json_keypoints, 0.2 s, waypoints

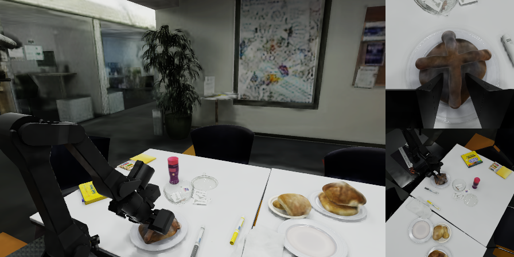R 284 17 46, 55 3 -83, 6 -100 1, 34. Camera -165 -434 538, 80 53 -28, 54 -84 -2
{"arm": {"points": [217.3, 13.8, 145.8, 281.9, 44.2, 45.6, 285.2, -9.9, 45.9]}}

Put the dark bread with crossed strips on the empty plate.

{"arm": {"points": [216.1, 13.9, 156.4, 281.0, 44.3, 56.5, 284.3, -9.5, 56.8]}}
